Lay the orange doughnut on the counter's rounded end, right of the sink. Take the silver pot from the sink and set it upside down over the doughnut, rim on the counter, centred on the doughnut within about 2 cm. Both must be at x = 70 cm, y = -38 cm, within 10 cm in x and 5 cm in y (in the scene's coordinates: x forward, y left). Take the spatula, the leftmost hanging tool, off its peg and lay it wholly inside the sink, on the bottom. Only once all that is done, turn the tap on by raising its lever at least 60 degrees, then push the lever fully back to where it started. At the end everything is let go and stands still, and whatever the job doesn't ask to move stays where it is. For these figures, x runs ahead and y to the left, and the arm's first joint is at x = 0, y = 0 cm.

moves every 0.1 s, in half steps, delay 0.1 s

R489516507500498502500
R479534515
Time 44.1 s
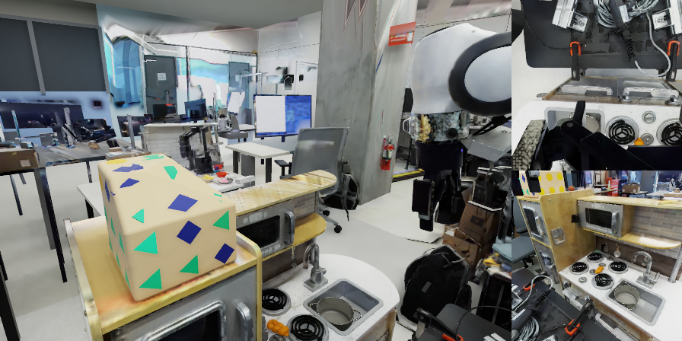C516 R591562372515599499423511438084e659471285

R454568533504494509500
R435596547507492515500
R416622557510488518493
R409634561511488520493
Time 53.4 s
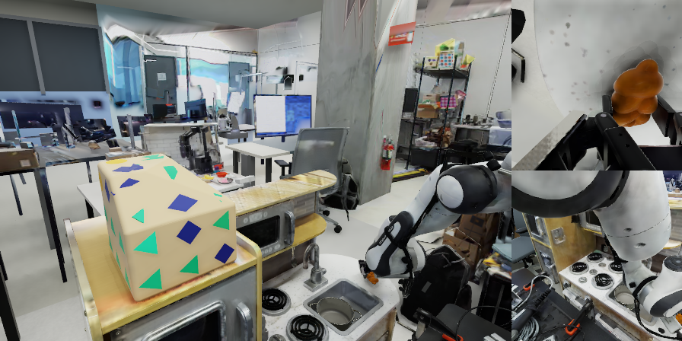C516 R619681496498591541400499497040e629547390

R506492509500502498522
R506492509500502498514
R506490509500502498505
R506492507
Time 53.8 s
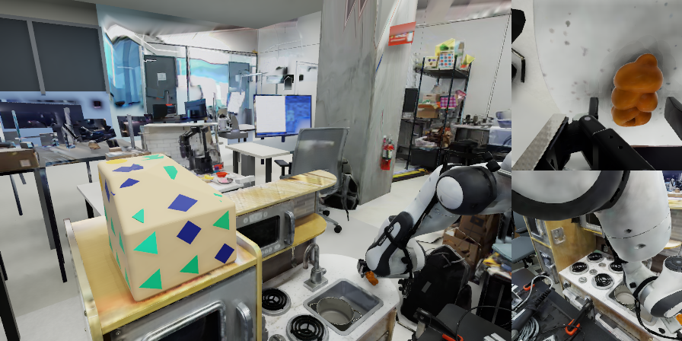C516 R619681496498591541400499497062e629547390

R503494503
R500496500
R497498497
R497498497
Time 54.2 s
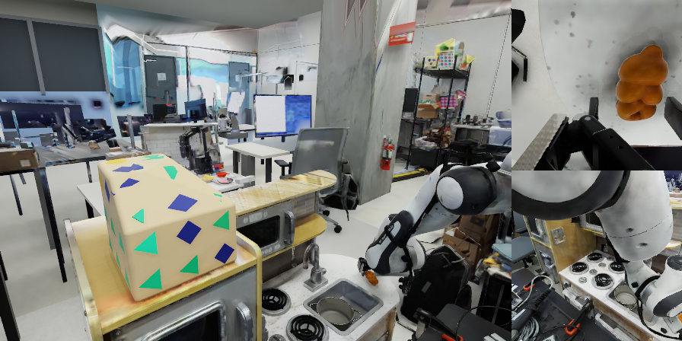C516 R620681497498591541400499498062e629547390

R497498497
R497498497
hold
hold
hold
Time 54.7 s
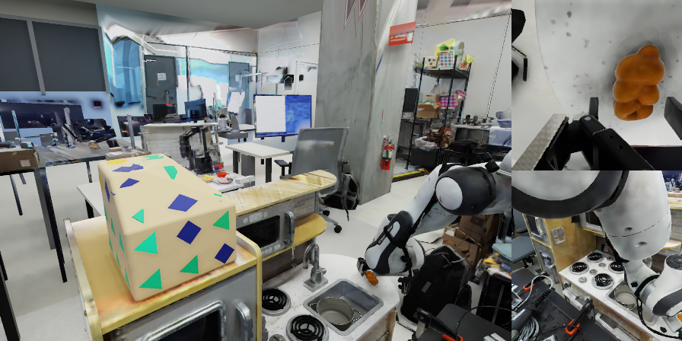C516 R619681497499591541400500498062e628546390

R502498498
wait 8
R503446495
R504394491500502502500
R499374486498500500500
R495370477498498500500
R464414447485480499494
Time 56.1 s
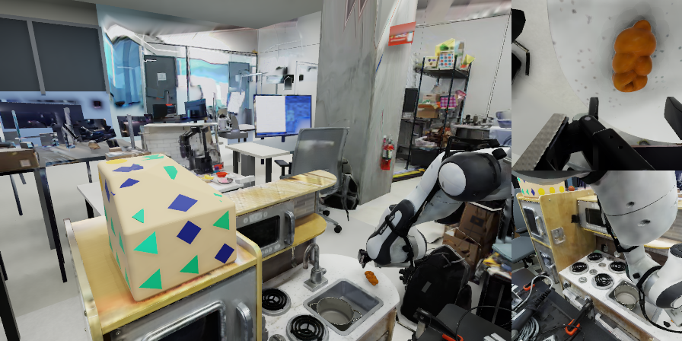C516 R619669498499591542400499498062e628537389

R435456420474464495494
R407492404468450495489
R394508403464442496493
R394520399462438496488
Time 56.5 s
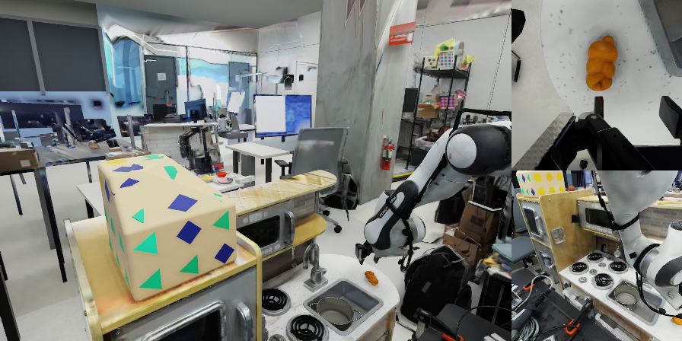C516 R610662488496595529401501483051e628525387

R398526400461436498494
R404528398463438498490
R410530399463440500495
R431550429473454500493
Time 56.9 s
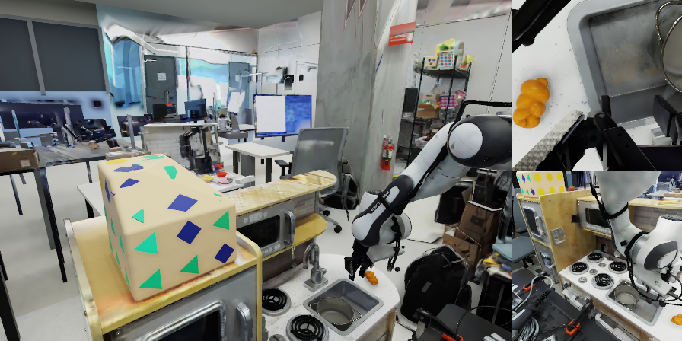C516 R594666469493600505411496455039e627522386

R449570462484468502500
R468584495495480503500
R478596513501488504500
R485576526503492505500
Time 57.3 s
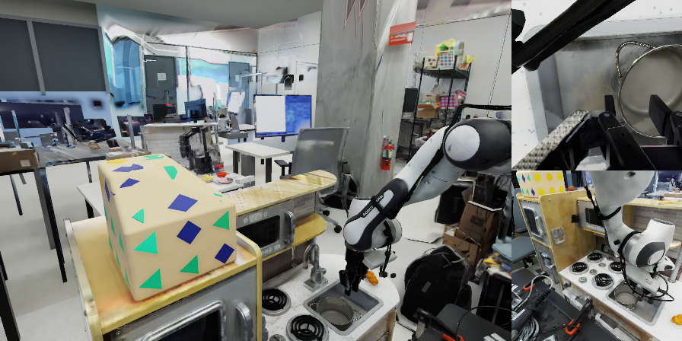C516 R587672458495600493418492443035e625525387

R487552534505496505500
R486530538507496505500
R486516538507496505500
R487512536507496505500
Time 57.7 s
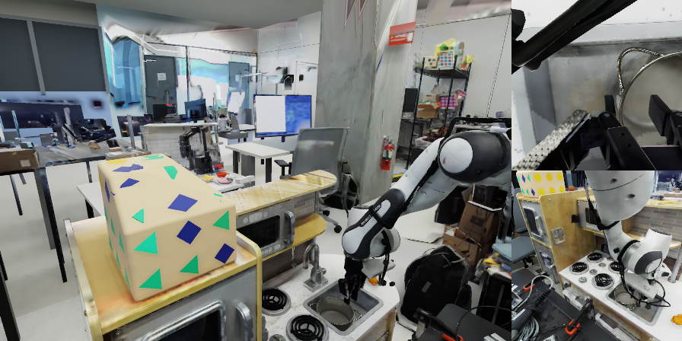C516 R586679457495600492419491443035e624531388

R488514531507496505500
R490514527505496505500
R490512521505498503500
R493508516
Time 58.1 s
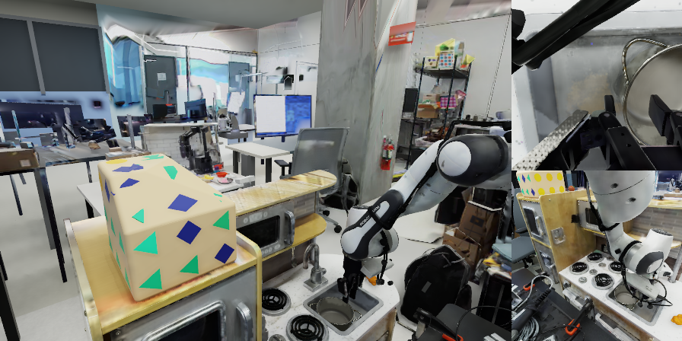C516 R586680460494600493420491441035e624533388

R496502509
R497498505
R498496502
R500496500
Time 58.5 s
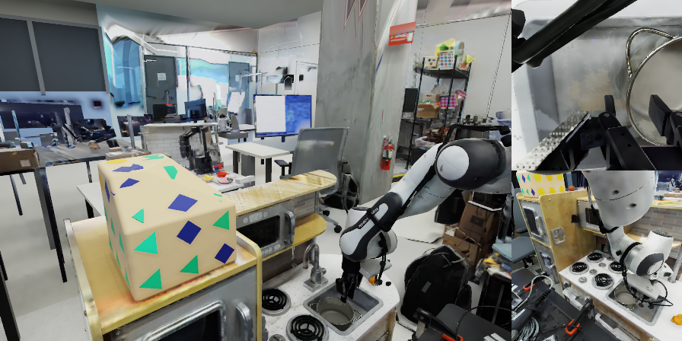C516 R585681462493600494420491441035e624535389

R502496498
R503498497
R503498495
R503498495
R503498495
R503498495
R503498495
R500508498500496500500
R498520500500492500500
R496532501500494500500
R494542501
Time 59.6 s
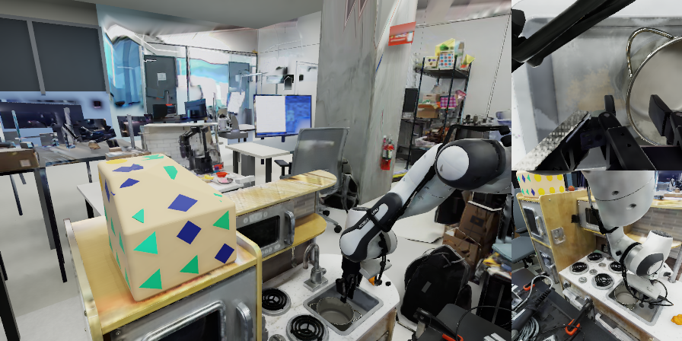C516 R585682461493600494421491439035e624536389

R493546506
R492546510
R490536512
R491524514
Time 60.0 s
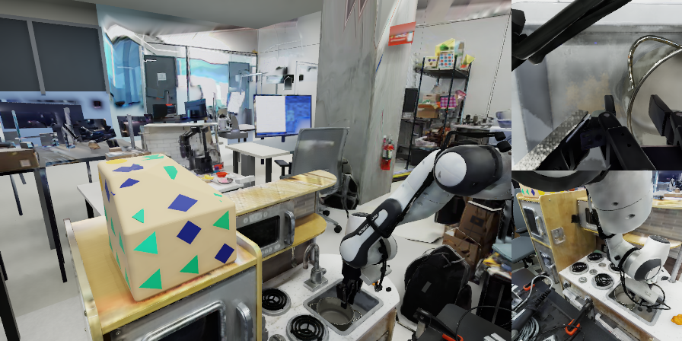C516 R585687460493600494421491439035e624539389

R491514514502498500465
R491508514502498500465
R490506512502498500469
R494508510500498500478
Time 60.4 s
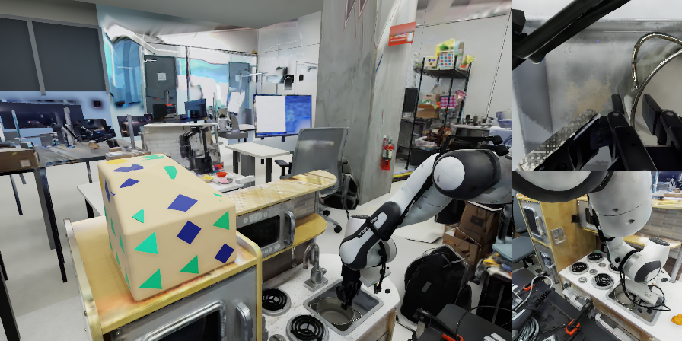C516 R585688461493600494422491439022e624541389

R497508505500498500488
R500506500498500500493
R502506498498500498493
R503506495498500498493
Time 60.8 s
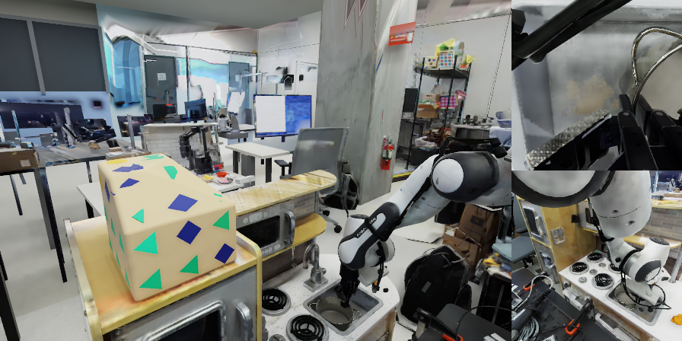C516 R584688462493600495422491438007e623542389

R503506495
R503506495
R503506495
R503506495
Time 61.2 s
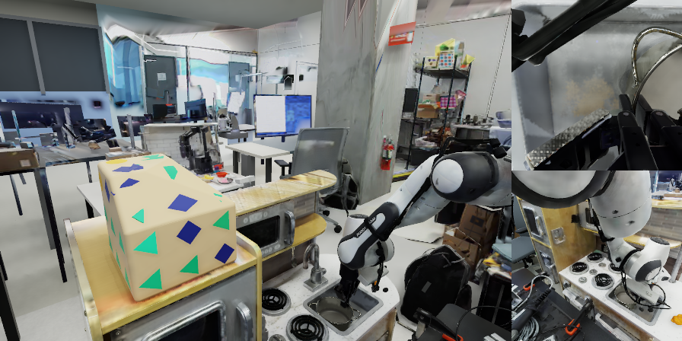C516 R584688462493600495422491438007e623542389

R503506495
R503506493
R503506493
R503506495
R503506493
R503506493
R503506493
R503506493
R503506495
R503506495
R503506493
R503506493
R503506495
R504462481
R505418468497496497493
R518406461503500487493
R530396461513506475493
R538400475526512461493
R537408492537516455493
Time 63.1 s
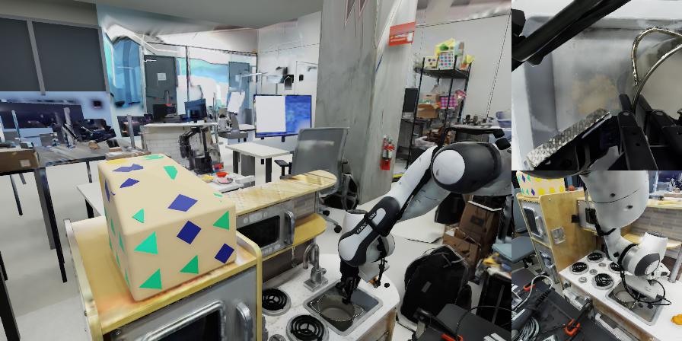C516 R585682461500600497422498437007e619535387

R532412497544514451493
R529412500546512451493
R526418498546508451493
R527426500547506453493
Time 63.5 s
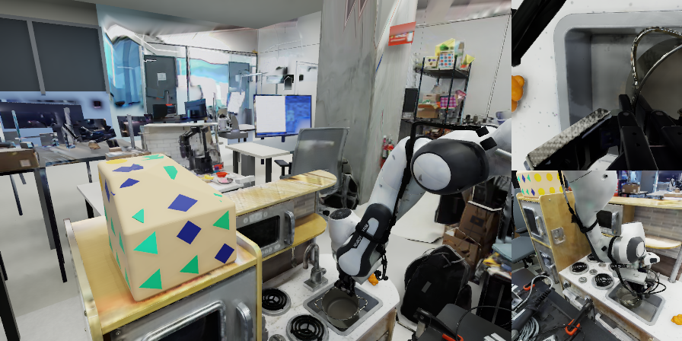C516 R589674462527595517424531442007e600528377

R529434500545506453493
R531444503545506453493
R529456502543506454493
R523462503543506454493
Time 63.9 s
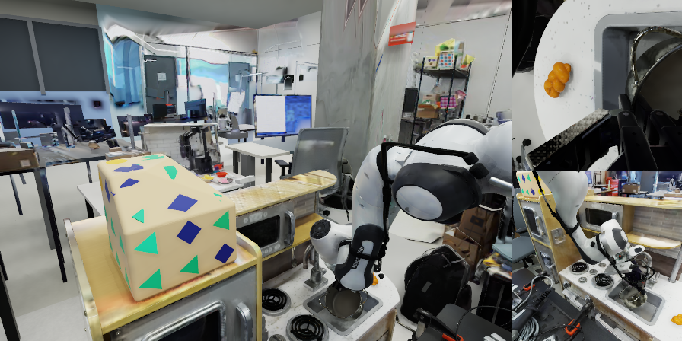C516 R590666463549579537437561452007e582530363

R513468501541506456493
R502472502539504456493
R497476503540504458493
R495478503540504460493
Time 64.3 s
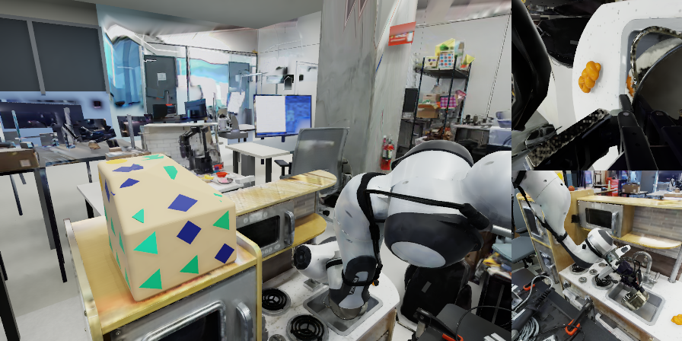C516 R589663461565558549454581465007e571541350

R495478503540502460493
R495478503538502461493
R497488505535502466493
R499498506532504470493
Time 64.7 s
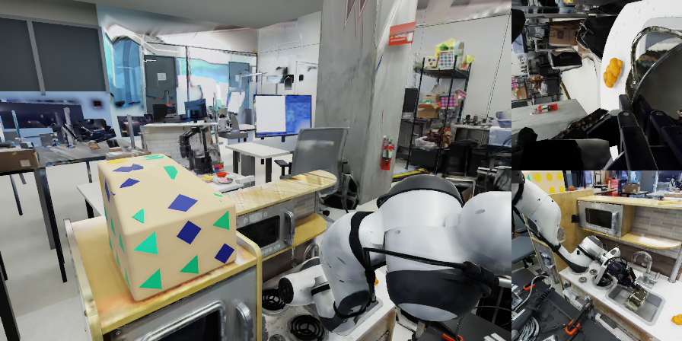C516 R586662459574535558472594479007e567554343

R505506511524504480493e519560520
R509510514516504490493e522538534
R514512515510506498493
R518510515505508503493
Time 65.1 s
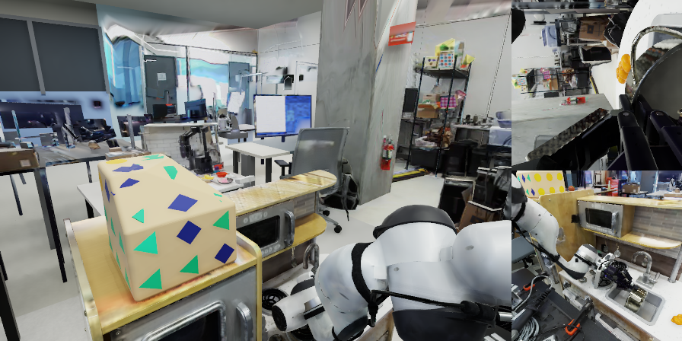C516 R585664458576519562485598489007e568565341

R517504513503510505493
R516504509503510505493e518488543
R519502504503510503493e518484543
R521504503503510503493
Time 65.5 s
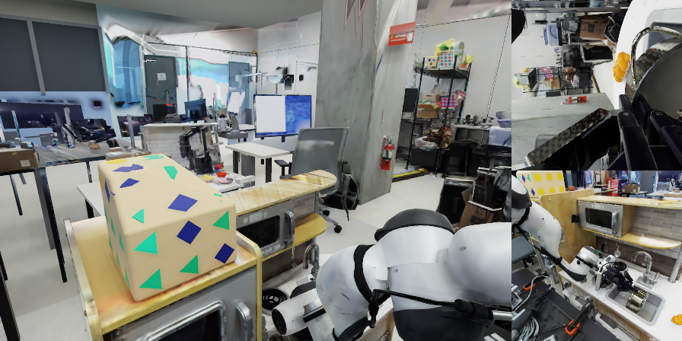C516 R585667460576518563485598490007e570568344

R521498503501512506493
R521498502500512508493
R518498500500510508493
R518498500499510506493
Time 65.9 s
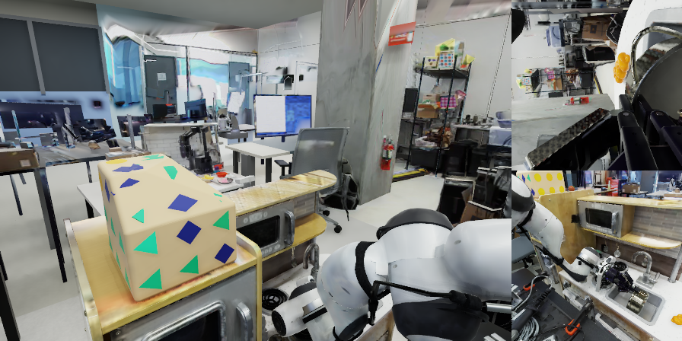C516 R585667460576517562486599491007e571568346

R518498498499510506493
R518498498499510506493
R518498498499508506493
R514498499499506506493
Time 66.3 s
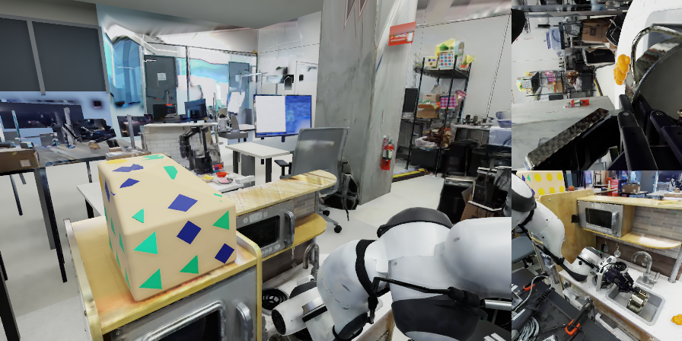C516 R586667460577517561485598491007e572568347

R509498496
R505496495
R501496494
R499496494
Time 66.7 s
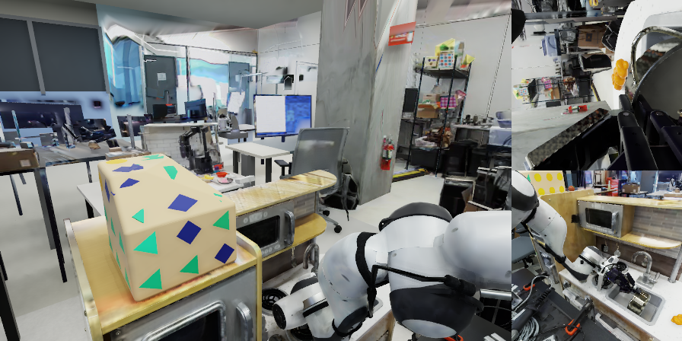C516 R587668461579520559482598492007e573566349

R499496496
R499496496
R498496498
R496496501
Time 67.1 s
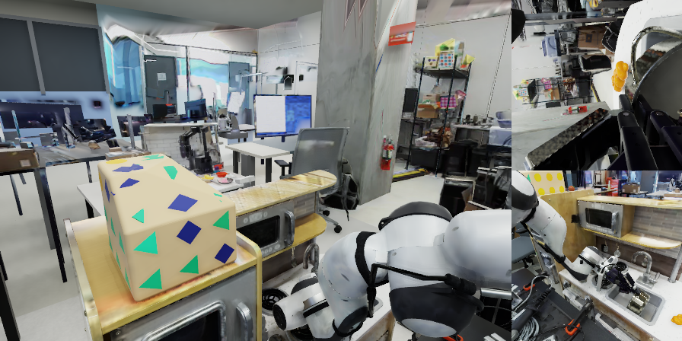C516 R588668460579520558482598491007e572566349

R497496503
R499496504
R499496506
R499498506
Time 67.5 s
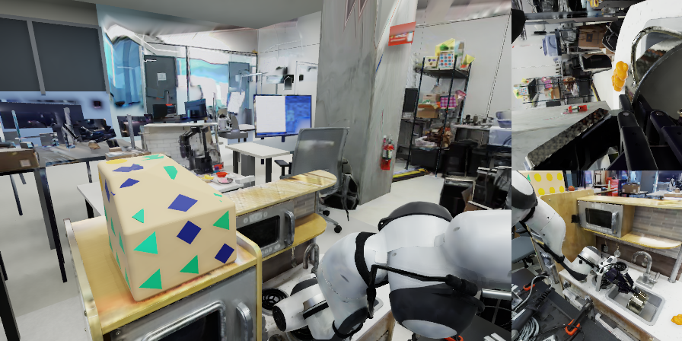C516 R587667459579519559482598491007e572566348

R499498506500500500523
R499500504500500500523
R498502502500500500521
R498502500500500500512
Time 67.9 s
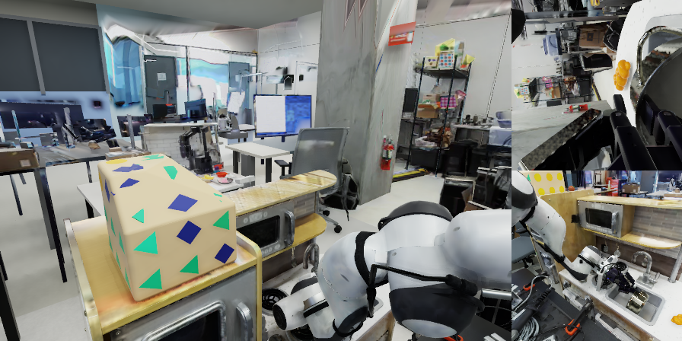C516 R588667460578519559482598492023e572565348

R498504498
R498504498
R500504500
R500504500
R500504500
R500504500
R500504500
R500504500
R482496492
R466488485
R453484474
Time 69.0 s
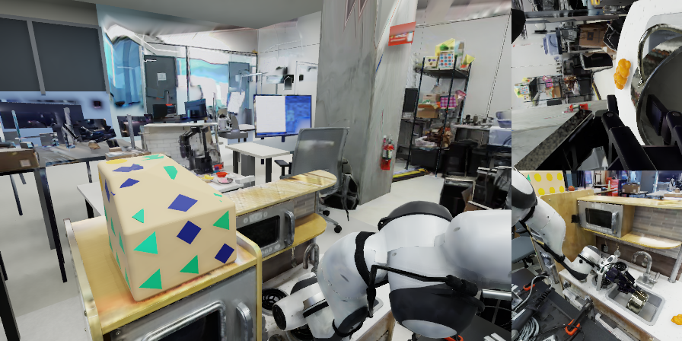C516 R586666460578519559482598492030e572565348

R451482462
R475466454500508498500e488460492
R499454451497514497500e487444499
R532410450495520497500
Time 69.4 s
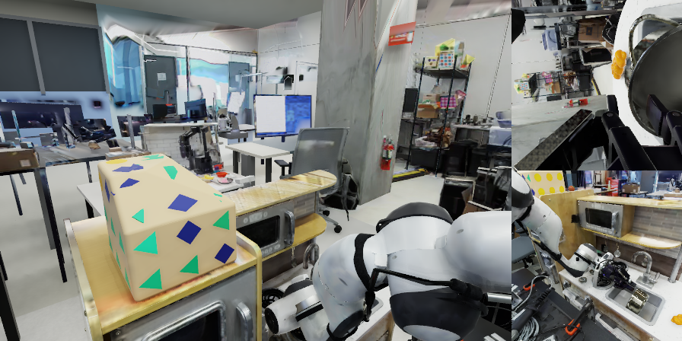C516 R580666457577520561482598492030e570565346

R556368449496524499500
R544366447485516516505
R520378440476508532505
R493412448466496549511
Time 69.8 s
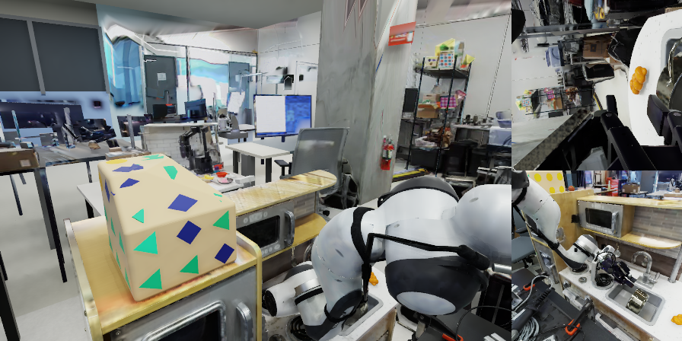C516 R584652453581523553478597492034e568550345

R480438455460490558508
R483462471454486561513
R489476486453486564507
R499490504451488564512
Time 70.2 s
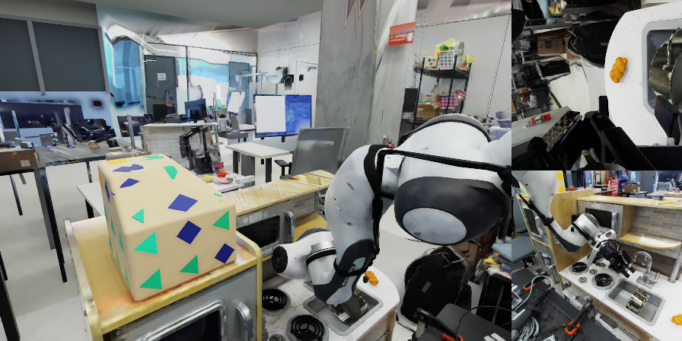C516 R579645451571548552456587479046e571526345

R504498518451490564507
R510508525450490562514
R512516526450492562509
R513530524448492563515
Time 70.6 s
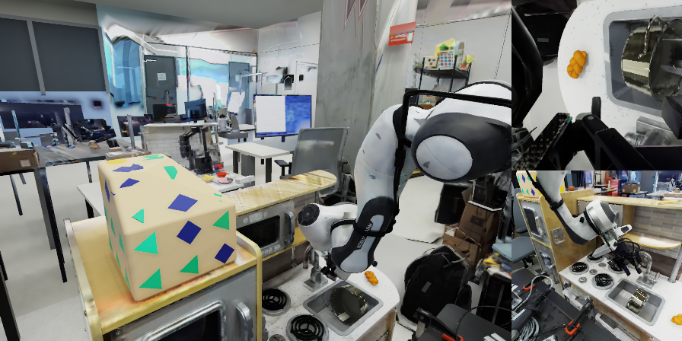C516 R579646456545581538432559456062e588511358

R513540524448492563507
R515534513446494563514
R516524507446494563507
R511514502453494557510
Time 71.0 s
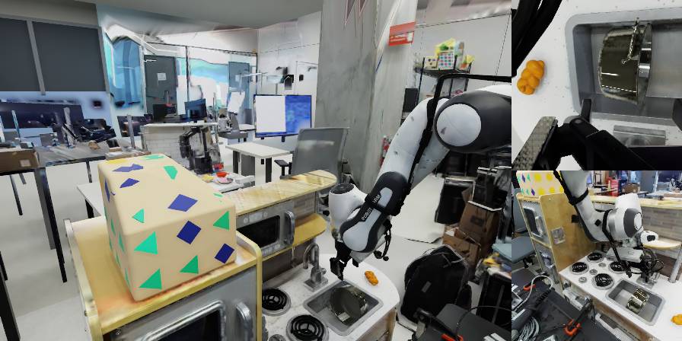C516 R583652459516598514420521444077e610509374

R507510496458494550500
R496510493470494533500
R486512493480496519500
R479510490488496509500
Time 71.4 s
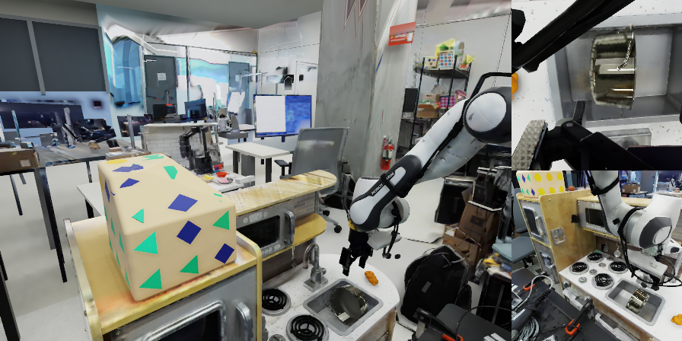C516 R587653460492600497419492442085e629510382

R477508489491496504500
R484504491493496504500
R492504493492496502500
hold
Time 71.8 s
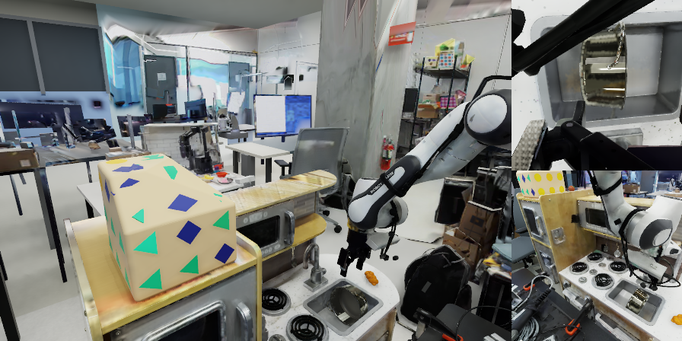C516 R585653459489599494420488442085e630512383

hold
hold
R506506501498502500500e500504502
R521518503492504502500e499516506
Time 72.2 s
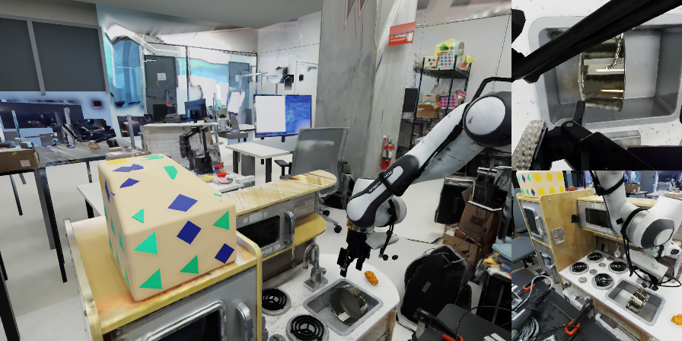C516 R585654459489599492420487441085e630513383

R536532506483504506500e497532513
R552546513478504511500e494554520
R551556519475504518500e489572525
R538558524477502526500e483584526
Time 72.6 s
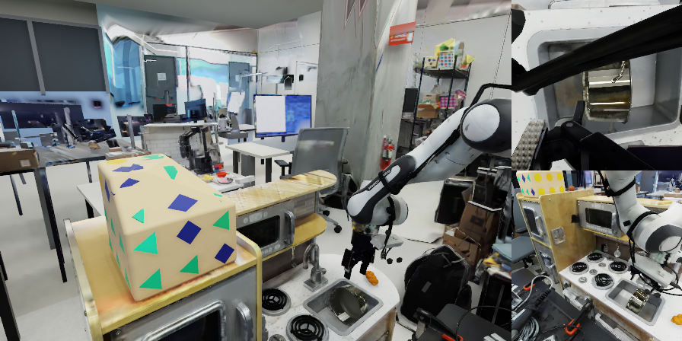C516 R589657458483597483420476445085e631517385

R517552529480498531500e479592525
R499542533487496532500e476590522
R487532534494494528500e477580515
R486522530498494519500e479560509
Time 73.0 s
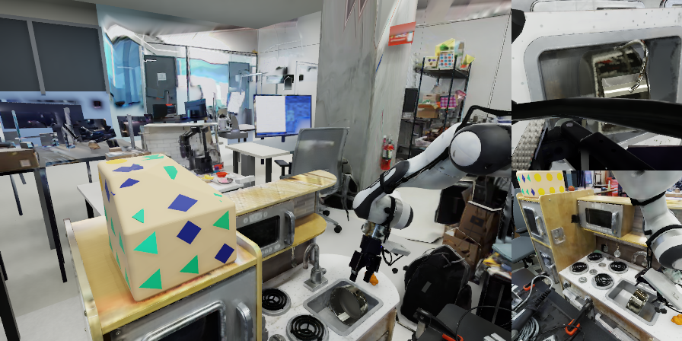C516 R593663459468591472425458450085e630526388

R493514522500496508500e483540506
R502510516
R507506511
R510506508501500494500
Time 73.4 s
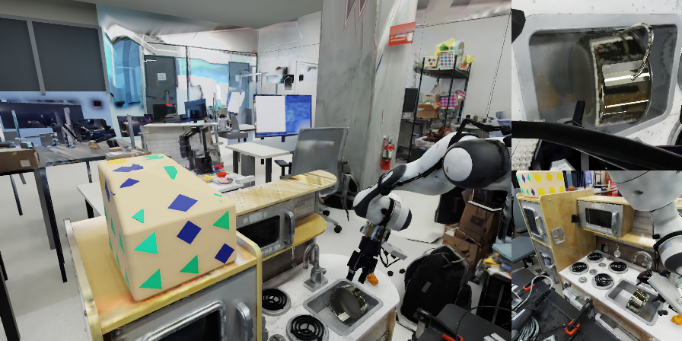C516 R590665462459586470431449449085e629534389

R513506505501500494500
R511504502
R508504500
R504502499
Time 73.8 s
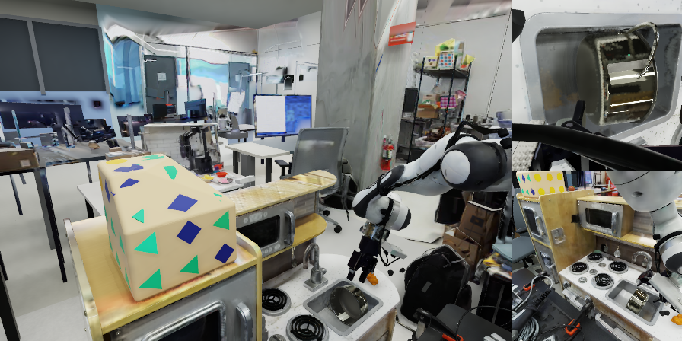C516 R591666463460587470431451448085e628534389

hold
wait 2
R493510495498500500500
R486520491497498503500
R481528490
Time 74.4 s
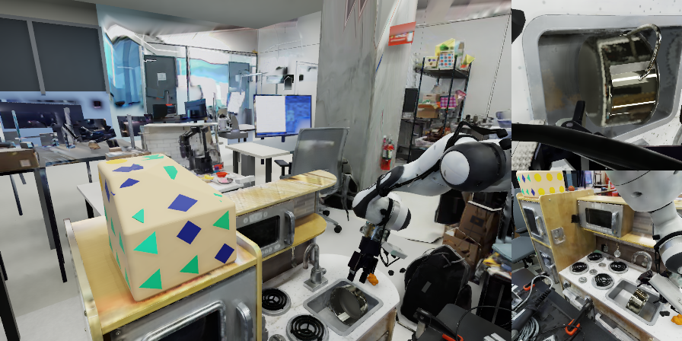C516 R591666463461587470430451448085e628535389

R479534490
R477534491
R478534493
R479532497
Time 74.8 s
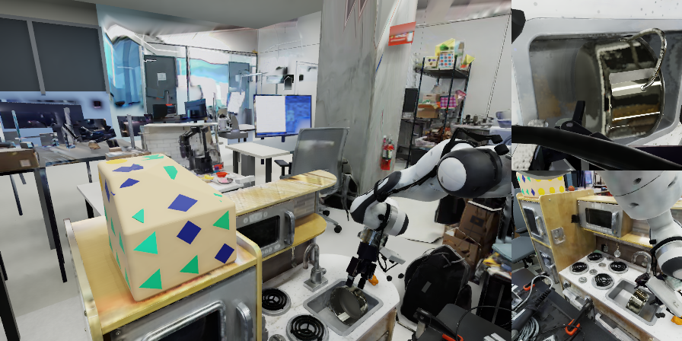C516 R589671460461586468431450448085e627538389

R480530502
R485522507
R488514511506502501500
R490506512506502501460
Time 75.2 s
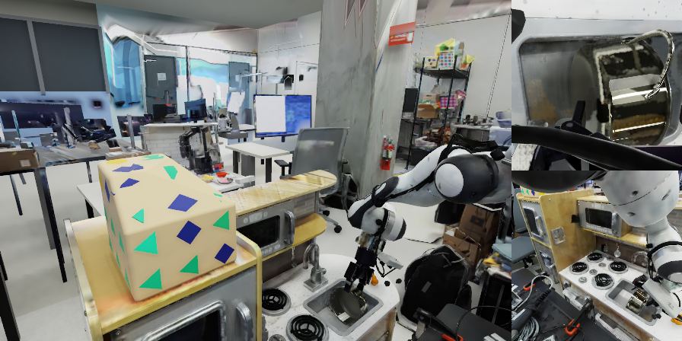C516 R587675459461586467432449448085e626541390

R492502512506502501460
R492502512506502501460
R494504510504502501460
R495504505504502501460
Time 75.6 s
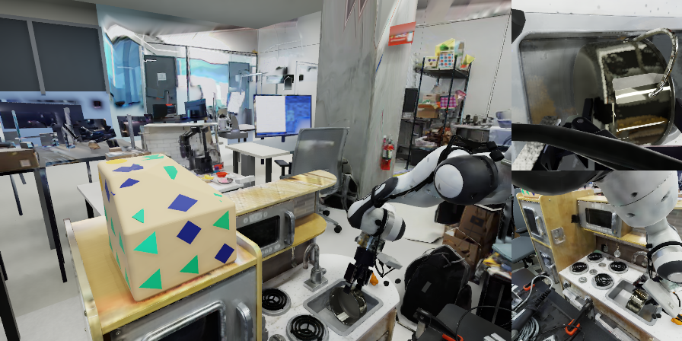C516 R587675459461586467432449448072e626542390

R497504505502502502460
R500504502
R502504500
R503504497
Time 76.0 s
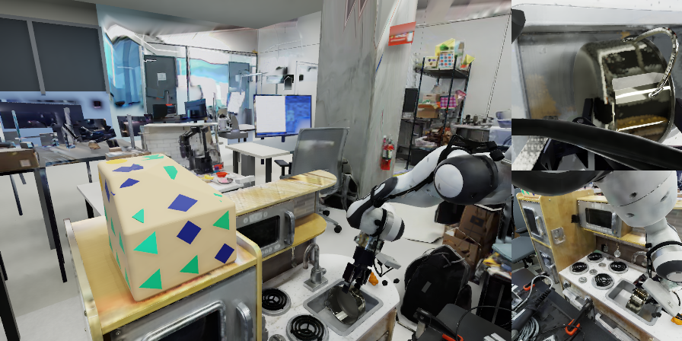C516 R586675460461586469432450447072e626542390

R503504497
R503504497
R503504497
R502504498
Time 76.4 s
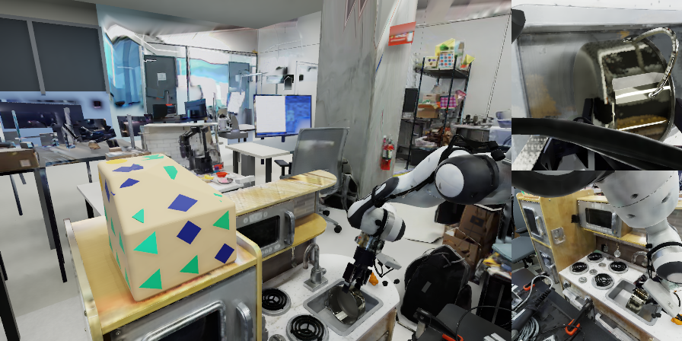C516 R586675461460586469431449448072e626542390

R502504498
R502504498
R502504498
R502504498
R502504498
R502504498
R502504498
R502504498
R502504498
R502504498
R502456500
R502410502504498499490
R505376487502498498490
R506348470
R513358464503498487490
R518382463509500475490
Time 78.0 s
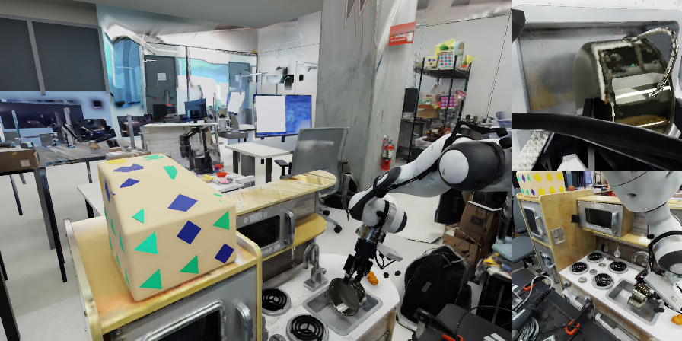C516 R586665462460587471431451447072e626532388

R526416470516500462490
R529442475522500452490
R525448494528500449490
R521446512534500449490
